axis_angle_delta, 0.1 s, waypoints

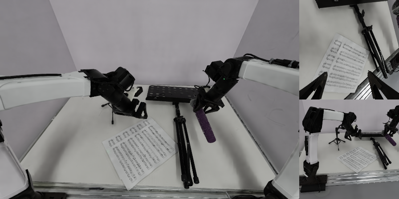R 331 -225 164, 1 34 -94, 2 94 34, 41. L 297 63 163, 21 -45 -87, -45 -83 33, 93. Camera -88 6 591, 75 0 -66, 2 -100 2

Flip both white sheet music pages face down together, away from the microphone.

right position: -1.9 -6.0 -1.0; rotation: -0.98 0.12 0.16 6.1; gripper: 0.0
left position: 0.0 2.2 -3.8; rotation: 0.79 0.35 -0.50 14.7; gripper: 9.4
